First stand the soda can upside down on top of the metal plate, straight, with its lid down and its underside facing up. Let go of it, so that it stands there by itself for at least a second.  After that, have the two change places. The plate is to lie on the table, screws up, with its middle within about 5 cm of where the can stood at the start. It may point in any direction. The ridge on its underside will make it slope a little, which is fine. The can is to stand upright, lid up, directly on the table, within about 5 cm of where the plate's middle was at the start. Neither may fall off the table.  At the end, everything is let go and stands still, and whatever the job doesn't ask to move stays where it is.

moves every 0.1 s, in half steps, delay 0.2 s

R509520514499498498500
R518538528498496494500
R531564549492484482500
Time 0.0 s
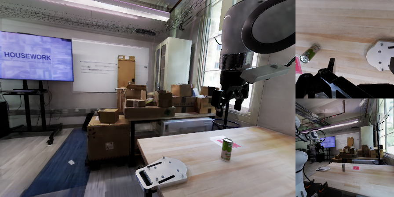C508 R577529362516597520408522468087e632441251

R539582567488474468500
R539590576481460456500
R534590577476452447500
R525584578473448442500
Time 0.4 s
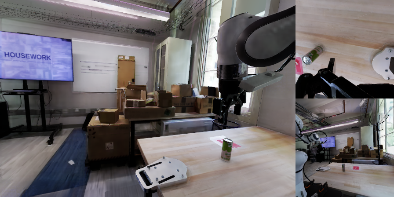C508 R584538367528594518415533459087e628439260

R525578576471446438500
R526574574469448437500
R526572574468448435500
R526570574468448435500
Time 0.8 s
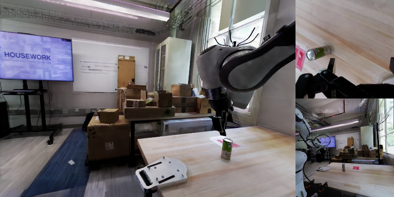C508 R589551377551584518442549435087e621439281

R526572574468448435500
R526572574470448434500
R525572572470448434500
R525570572472448433500
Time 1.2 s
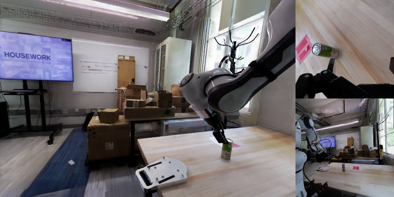C508 R595562386571567523479551417087e614444302

R525568572472450433500
R528568573472450433500
R530566572474450433500
R532566572473448431500
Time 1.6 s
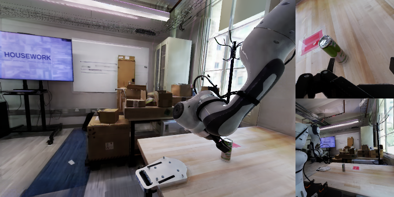C508 R600574395581546536518539410087e608454318

R534566571473448431500
R541572575477452436500
R548578581479458442500
R551576580486472458500
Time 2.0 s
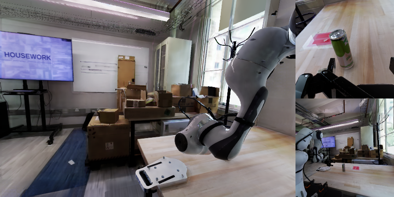C508 R607585404581525554551516416087e602465330

R552572576493482471500
R542554564497492484500
R533542555499496490500
R515524539
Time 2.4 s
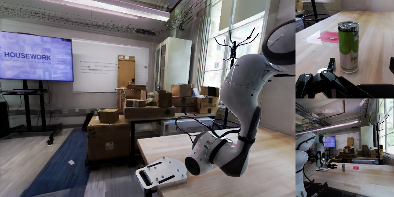C508 R616597413577516562562501422087e600476338

R505512528
R497502518
R496498514
R497496511
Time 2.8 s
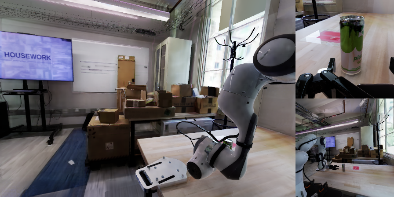C508 R618601417577514562562500422087e600481341

R499496509
R500498506
hold
hold
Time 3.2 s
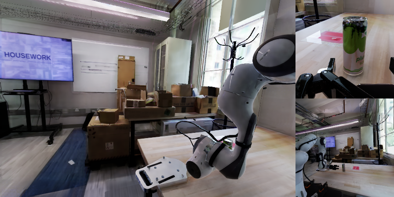C508 R618600418577514562563500422087e600481341

hold
hold
hold
hold
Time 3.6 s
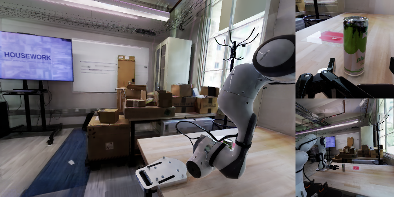C508 R618600418577514562563499422087e600481341

hold
R513502513
R526504523
R544508538
R556512549
R562516554
R564520553
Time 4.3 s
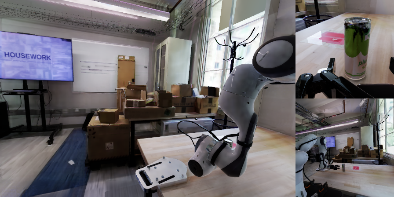C508 R622600423577514563564500423087e602482342

R555522547
R547522541501500502500
R536518534
R528516529
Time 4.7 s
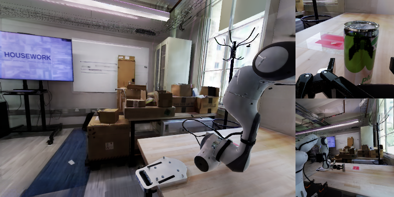C508 R632602430577514563563500423087e605483344

R516514518
R505512509
R499510504
R496510501
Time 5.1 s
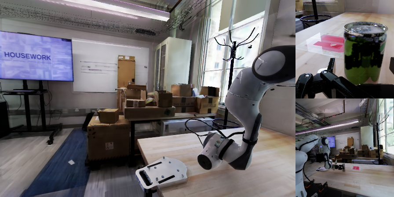C508 R636603433576515563563500423087e607484345

R496508501
R498508501
R498508501
R498506501
hold
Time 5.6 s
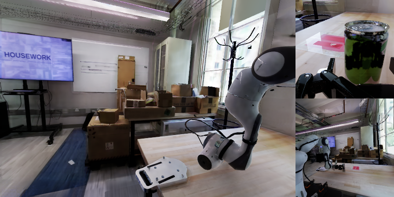C508 R636603433576515563563500423087e607485346

hold
hold
hold
hold
